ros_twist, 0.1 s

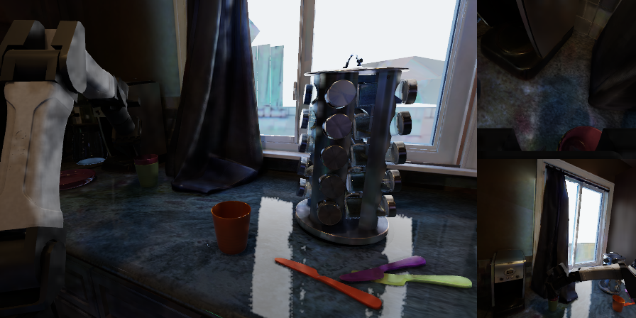R 448 337 114, 62 41 -67, 59 -81 5, 29. Camera -81 -337 297, 85 46 -26, 47 -88 -2

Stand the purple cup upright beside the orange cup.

twist: {linear: {x: 0.000, y: 0.000, z: 0.000}, angular: {x: 0.00, y: 0.00, z: 0.00}}
gripper: {position: 0.029}
